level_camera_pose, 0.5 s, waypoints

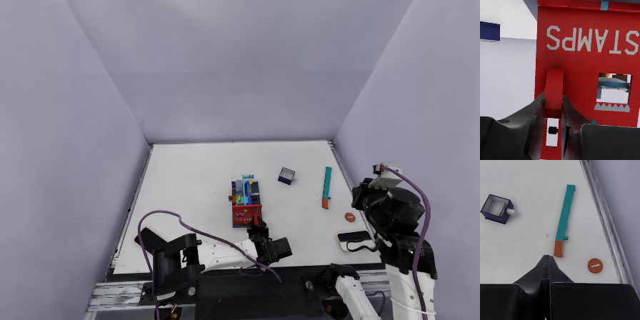R 385 555 310, 16 36 92, 99 0 -17, 0. L 65 764 284, -2 68 73, -100 2 -5, 16. Camera 878, 0 79 62, 100 0 0
R596639327516536592599500483000 L516691321498568573400502495016

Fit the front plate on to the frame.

L516691321497568574400502494031
